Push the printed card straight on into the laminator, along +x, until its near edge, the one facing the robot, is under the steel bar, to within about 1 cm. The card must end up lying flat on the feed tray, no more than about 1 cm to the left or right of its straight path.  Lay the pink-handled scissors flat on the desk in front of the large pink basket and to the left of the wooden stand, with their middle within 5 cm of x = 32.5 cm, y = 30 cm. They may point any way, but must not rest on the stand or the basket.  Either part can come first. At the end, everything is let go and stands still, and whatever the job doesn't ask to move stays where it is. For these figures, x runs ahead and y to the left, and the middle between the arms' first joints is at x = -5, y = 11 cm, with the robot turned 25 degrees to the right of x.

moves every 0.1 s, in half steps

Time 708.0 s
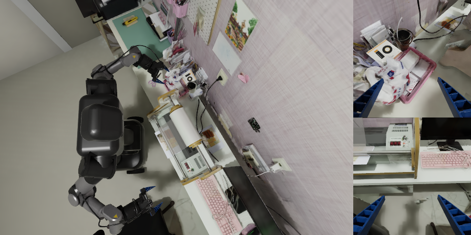C576 R474799199571560536546499411101e369769205 L484803403574562474467500406101e377774394

R503502505e502502499
R510510523503498505500e510504494
R520522547508494508500e520508489
R530528572510490511500e530510481
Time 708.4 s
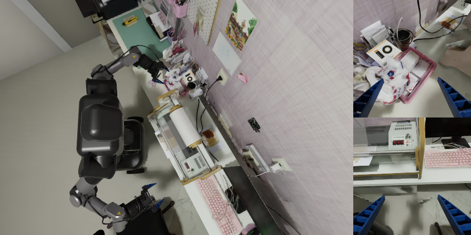C576 R476803205567562540548505412101e371770204 L484803403574562474467500406101e377774394

R533534592510488515500e539512479
R532534610510486517500e546514477
R529534622509486519500e552514477
R521532630507486519500e556514476
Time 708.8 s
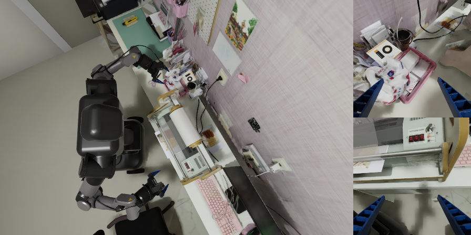C576 R482810227555568549552518416101e380772200 L484803403574562474467500406101e377774394

R512528634505484518500e558510476
R501524633504484516500e560508477
R491520626502486515500e558504478
R480516619501486513500e557502480
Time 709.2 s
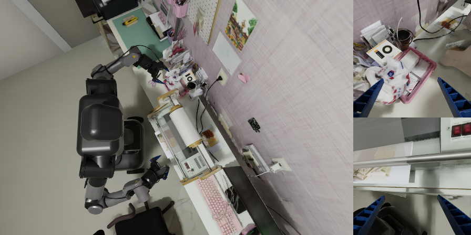C576 R482815250543572554555527421101e390774196 L484803403574562474467500406101e377774394

R473512607499488510500e553500481
R468510595499490510500e548498484
R466506580500492508500e543496487
R466504565500492506500e537494487
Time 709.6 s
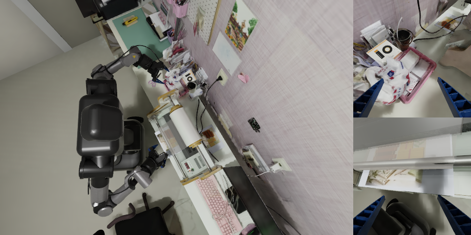C576 R475818270534575556557531424101e400773192 L484803403574562474467500406101e377774394

R470502550501494504500e528494489
R476502535e521494493
R486500521e512496495
R494500509e507500498
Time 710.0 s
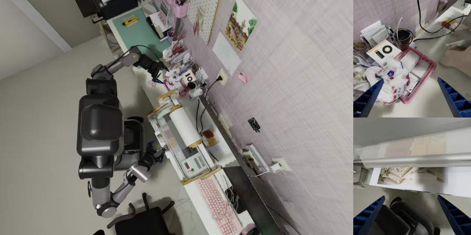C576 R471818276532576557557533425101e404772191 L484803403574562474467500406101e377774394

hold
hold
hold
hold
R504500501500498500460
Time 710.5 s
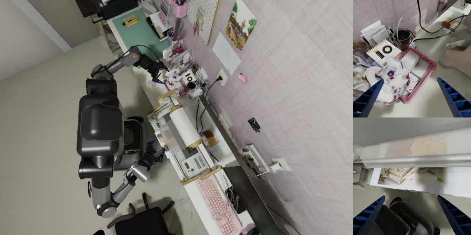C576 R471818276532576557558532425095e404772191 L484803403574562474467500406101e377774394

R507500504499498502460
R512502508499500502460
R518502511500500500464
R524502513500500500476
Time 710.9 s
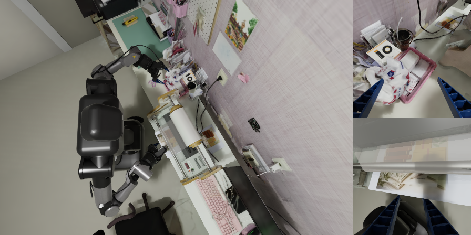C576 R474819278531576557558532425038e408774192 L484803403574562474467500406101e377774394

R527500514500500500490
R522500512
R519500513
R521500514
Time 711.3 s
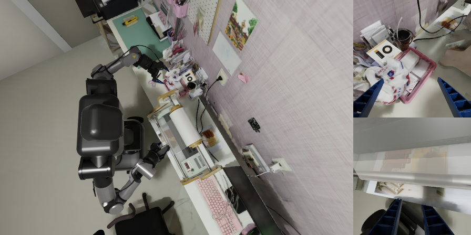C576 R479819280531576557558532425033e413776195 L484803403574562474467500406101e377774394

R522498512
R522500512
R523500514
R520500512
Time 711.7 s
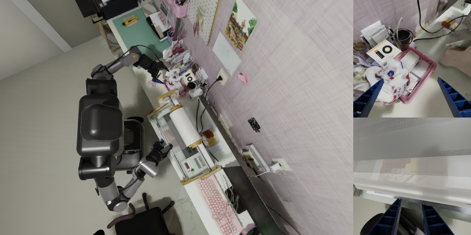C576 R483819283531576557558532425033e418777197 L484803403574562474467500406101e377774394

R516500509
R514502508
R510500509
R505500505e514494495
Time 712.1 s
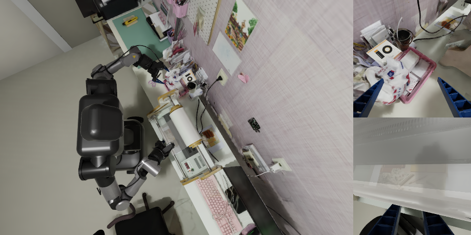C576 R486819284531576557558532425033e420778199 L484803403574562474467500406101e377774394

Re508490492
R499500498
R487488494
R476476489
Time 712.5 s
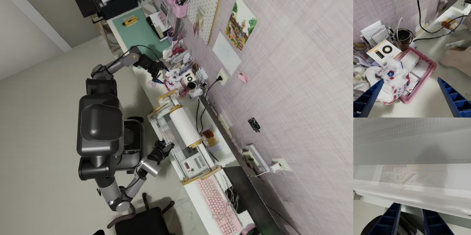C576 R484817283531576557558532425033e421776196 L484803403574562474467500406101e377774394

R467448470
R464424455
R482450468
R497486489e501480482
